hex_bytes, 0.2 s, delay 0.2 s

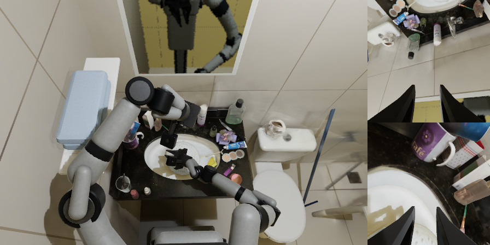R -66 1125 456, -81 34 48, 22 -58 79, 24. L 19 649 394, 23 89 39, -90 4 43, 28. Camera 1196, 1 87 49, 100 -1 0

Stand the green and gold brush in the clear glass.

7908AF88B7647A59A6B87800800800800800800AB0
